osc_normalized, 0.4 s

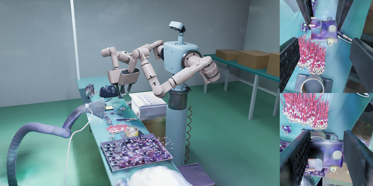R 479 -3 252, -9 30 -95, -96 -28 0, 34. L 464 44 288, 12 -41 -90, -96 -28 0, 55. Camera 938 1679 891, -32 -88 -34, -94 34 0

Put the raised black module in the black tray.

[-0.003, 0.066, 0.132, 0.000, 0.000, 0.000, 1.00, 0.000, 0.000, 0.000, 0.000, 0.000, 0.000, -0.36]
